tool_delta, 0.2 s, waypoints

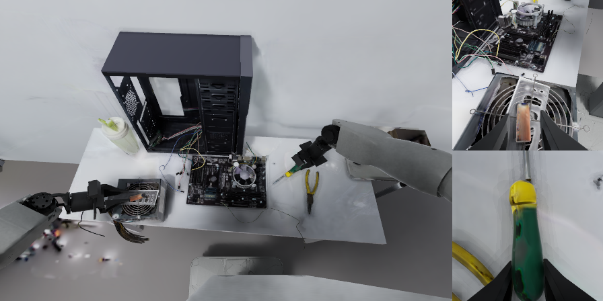R 308 843 354, -29 94 -18, -51 0 86, 27. L -325 716 192, 84 47 26, 29 2 -96, 28. Base. Head 0 64. Camera 864, 0 89 45, 100 0 0

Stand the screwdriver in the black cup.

R516491463500500500473 L506491485504498498501 B500500500 E500498
